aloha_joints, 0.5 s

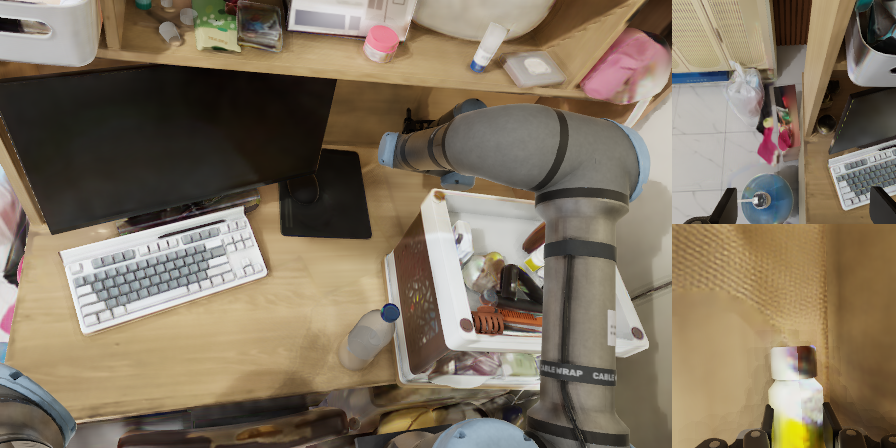R joints -101 -157 -74 -15 95 -99, 800 -578 28, 41 0 -91, 91 -4 41, 35. L joints -44 -53 -111 -85 70 41, 373 368 627, 49 2 -87, 2 -100 -1, 88. Camera -7 10 947, 51 -29 -81, -16 -96 24
[-0.764, -0.917, -1.934, -1.482, 1.225, 0.719, 1.00, -1.771, -2.748, -1.288, -0.261, 1.651, -1.719, 0.40]

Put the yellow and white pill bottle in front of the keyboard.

[-0.764, -0.917, -1.934, -1.482, 1.225, 0.719, 1.00, -1.721, -2.541, -1.484, -0.498, 1.644, -1.841, 0.00]
